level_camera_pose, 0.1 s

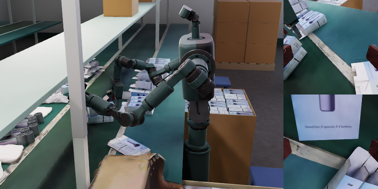R -166 745 1909, -11 99 10, -32 -13 94, 86. L -165 663 1618, 54 45 71, 66 30 -69, 85. Camera 857, 0 34 94, 100 0 0
R459686727489599510468487594086 L459666655554545571566530431085

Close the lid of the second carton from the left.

R469683731489599510468487594086
